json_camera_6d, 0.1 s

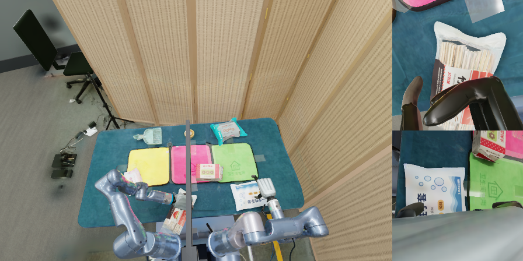R 345 329 1225, -46 25 85, -10 -97 23, 104, tips -13 66 140, -17 158 142, -28 81 97, -43 83 85, -57 80 72. L -78 427 1253, -15 42 89, 95 31 1, 103, tips 14 63 142, 19 156 142, 37 80 103, 46 81 82, 59 86 68. Camera 1328, -2 -57 -82
{"right": {"position": [0.345, 0.329, 1.225], "rotation": [-0.882, -0.023, -0.471, -0.098, -0.968, 0.230], "gripper": 0.104, "thumb": [-0.013, 0.066, 0.140], "index": [-0.017, 0.158, 0.142], "middle": [-0.028, 0.081, 0.097], "ring": [-0.043, 0.083, 0.085], "little": [-0.057, 0.080, 0.072]}, "left": {"position": [-0.078, 0.427, 1.253], "rotation": [0.270, -0.852, 0.448, 0.952, 0.307, 0.011], "gripper": 0.103, "thumb": [0.014, 0.063, 0.142], "index": [0.019, 0.156, 0.142], "middle": [0.037, 0.080, 0.103], "ring": [0.046, 0.081, 0.082], "little": [0.059, 0.086, 0.068]}}

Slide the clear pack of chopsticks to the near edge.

{"right": {"position": [0.345, 0.329, 1.225], "rotation": [-0.882, -0.023, -0.471, -0.098, -0.968, 0.230], "gripper": 0.104, "thumb": [-0.013, 0.066, 0.140], "index": [-0.017, 0.158, 0.142], "middle": [-0.028, 0.081, 0.097], "ring": [-0.043, 0.083, 0.085], "little": [-0.057, 0.080, 0.072]}, "left": {"position": [-0.043, 0.415, 1.262], "rotation": [0.382, -0.828, 0.411, 0.913, 0.406, -0.030], "gripper": 0.103, "thumb": [0.014, 0.063, 0.142], "index": [0.019, 0.156, 0.142], "middle": [0.037, 0.080, 0.103], "ring": [0.046, 0.081, 0.082], "little": [0.059, 0.086, 0.068]}}
